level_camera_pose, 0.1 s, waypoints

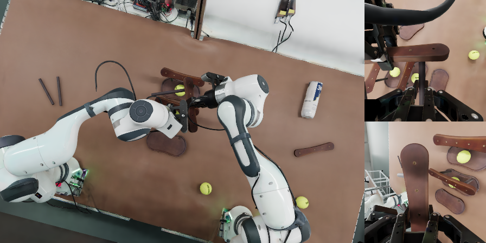R 37 1027 126, -68 72 -12, 72 69 3, 38. L -23 1037 61, 28 96 -2, 3 -3 -100, 14. Camera 1436, 1 100 6, 100 -1 0
R509757282432572488572569503038 L494759265528596498503497400014

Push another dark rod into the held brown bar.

R510757282431572490572569503000 L494759264526596498502497400045
